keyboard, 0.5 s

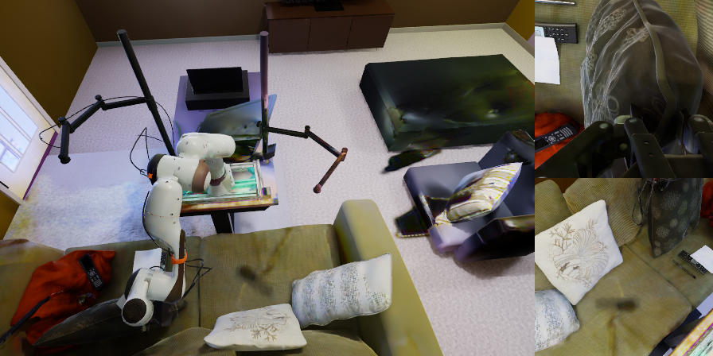R -492 1268 227, -25 96 15, 15 19 -97, 28. Camera 1648, 0 81 58, 100 0 0

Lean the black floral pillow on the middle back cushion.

> d4 r55 s3 x28
